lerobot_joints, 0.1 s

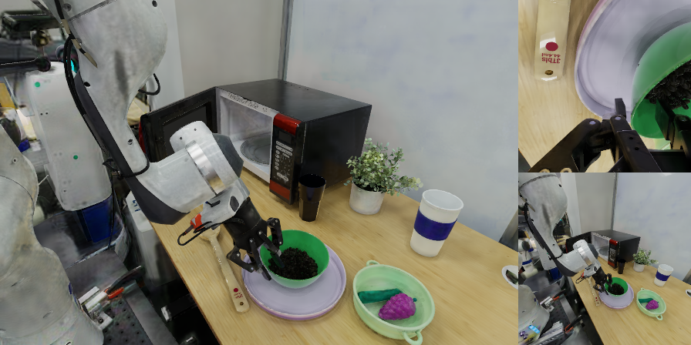R joints -15 -2 -3 -157 -90 155 160, 384 -167 70, 20 -51 -84, 97 -2 25, 35. Camera 58 -473 572, 59 63 -50, 73 -68 1
{"j1.pos": -15.5, "j2.pos": -1.5, "j3.pos": -2.8, "j4.pos": -157.3, "j5.pos": -90.2, "j6.pos": 154.6, "j7.pos": 160.4, "grip.pos": 40}

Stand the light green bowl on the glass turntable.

{"j1.pos": -13.8, "j2.pos": -9.8, "j3.pos": -1.8, "j4.pos": -161.2, "j5.pos": -79.2, "j6.pos": 152.6, "j7.pos": 150.8, "grip.pos": 40}
